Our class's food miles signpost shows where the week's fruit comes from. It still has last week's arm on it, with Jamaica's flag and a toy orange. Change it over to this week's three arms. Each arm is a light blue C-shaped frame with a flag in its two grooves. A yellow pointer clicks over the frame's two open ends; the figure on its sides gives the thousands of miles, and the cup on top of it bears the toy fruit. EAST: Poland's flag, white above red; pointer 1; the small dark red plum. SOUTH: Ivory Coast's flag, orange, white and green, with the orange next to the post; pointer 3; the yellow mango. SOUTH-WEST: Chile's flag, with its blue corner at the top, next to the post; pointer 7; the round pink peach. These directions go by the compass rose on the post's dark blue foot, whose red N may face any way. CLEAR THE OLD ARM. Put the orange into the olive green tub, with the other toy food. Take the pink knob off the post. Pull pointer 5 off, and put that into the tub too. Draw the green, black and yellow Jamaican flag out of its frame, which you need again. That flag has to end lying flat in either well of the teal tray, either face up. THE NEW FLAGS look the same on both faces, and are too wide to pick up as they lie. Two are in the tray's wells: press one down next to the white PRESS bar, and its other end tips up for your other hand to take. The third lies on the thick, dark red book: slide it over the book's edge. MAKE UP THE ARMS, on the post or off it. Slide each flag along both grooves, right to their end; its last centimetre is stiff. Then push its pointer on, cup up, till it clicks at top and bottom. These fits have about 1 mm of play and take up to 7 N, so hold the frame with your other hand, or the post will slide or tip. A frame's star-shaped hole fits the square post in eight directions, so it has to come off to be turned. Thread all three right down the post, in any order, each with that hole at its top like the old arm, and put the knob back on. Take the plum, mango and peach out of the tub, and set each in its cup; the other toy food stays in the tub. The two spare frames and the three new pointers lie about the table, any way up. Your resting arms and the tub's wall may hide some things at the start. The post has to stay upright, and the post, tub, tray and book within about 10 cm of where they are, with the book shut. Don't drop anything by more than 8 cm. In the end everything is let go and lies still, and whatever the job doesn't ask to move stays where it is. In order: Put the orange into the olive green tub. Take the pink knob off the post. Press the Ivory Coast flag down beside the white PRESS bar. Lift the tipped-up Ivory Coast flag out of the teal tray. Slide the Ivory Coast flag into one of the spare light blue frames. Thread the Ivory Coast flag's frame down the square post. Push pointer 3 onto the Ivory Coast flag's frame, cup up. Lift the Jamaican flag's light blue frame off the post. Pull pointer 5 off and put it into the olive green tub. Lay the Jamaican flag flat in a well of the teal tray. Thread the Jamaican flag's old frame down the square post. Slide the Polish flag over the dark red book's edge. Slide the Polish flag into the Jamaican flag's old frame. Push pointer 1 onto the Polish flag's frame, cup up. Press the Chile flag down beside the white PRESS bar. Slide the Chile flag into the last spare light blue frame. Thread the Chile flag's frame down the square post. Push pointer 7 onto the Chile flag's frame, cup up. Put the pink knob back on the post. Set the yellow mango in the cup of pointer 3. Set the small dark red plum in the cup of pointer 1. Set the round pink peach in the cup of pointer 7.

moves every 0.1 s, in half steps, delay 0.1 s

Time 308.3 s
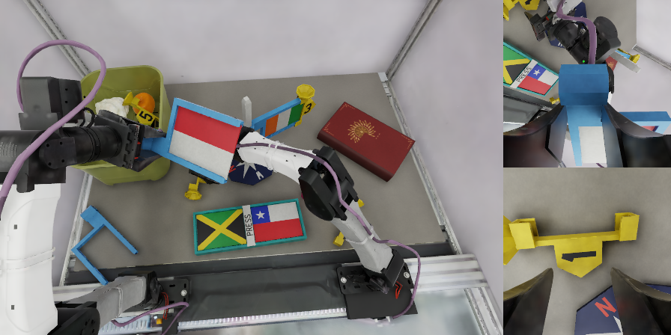C563 R463695345441580507513501599070 L453616324525577558532436570038

R474524496
R474526494
R478522494
R482516495
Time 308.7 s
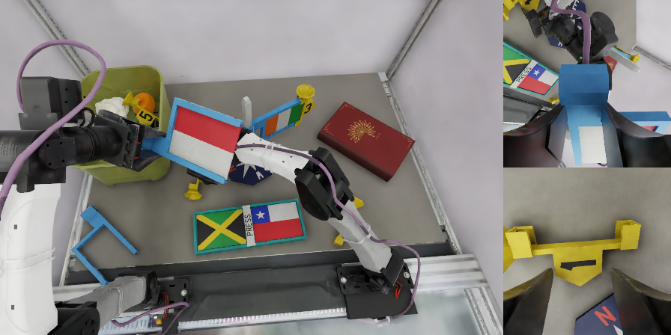C563 R461698345441580506512501599070 L453616324525577558532436570038

R486510497
R486506497
R486508497
R488508497
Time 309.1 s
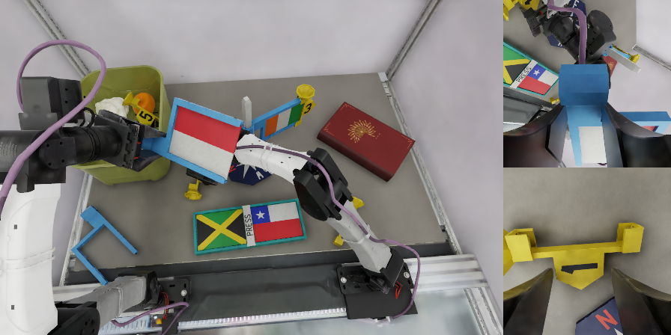C563 R460698345441580507512501599070 L453616324525577558532436570038

R492508497
R498506498
hold
R502498502
